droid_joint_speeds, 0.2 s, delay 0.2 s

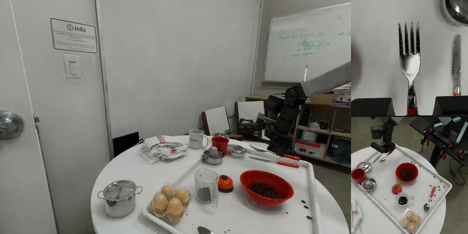R joints -22 132 100 -45 -7 -34, 420 -173 103, 25 3 -97, 22 -97 3, 12. Camera 347 613 424, 61 -75 -25, -77 -64 1

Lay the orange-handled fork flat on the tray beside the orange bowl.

[0.69, -0.21, -0.29, 0.03, 0.12, 0.77, 1.00]
